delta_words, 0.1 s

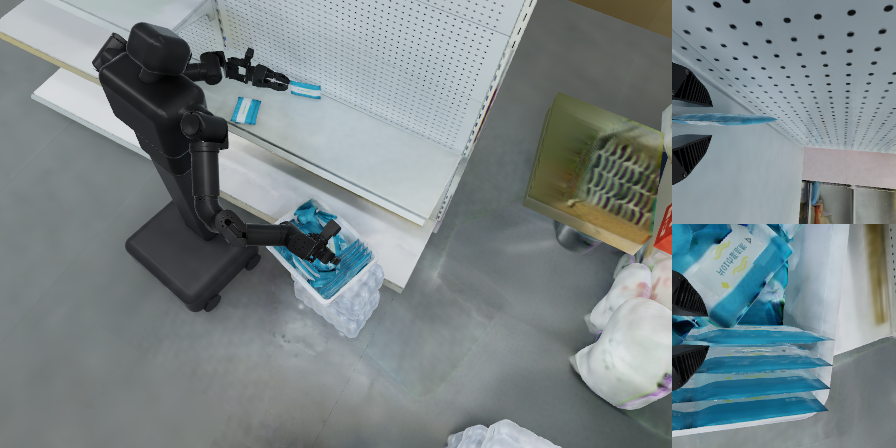R 35 1861 813, 41 90 18, 69 -17 -71, 24. L -177 1661 1537, 96 17 -22, -22 0 -97, 24. Camera 1715, 2 89 46, 100 -2 0

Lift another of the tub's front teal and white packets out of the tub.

R right 10 down 1 away 16 tipaway 0 close 3 L right 1 up 5 near 1 tipaway 0 open 1
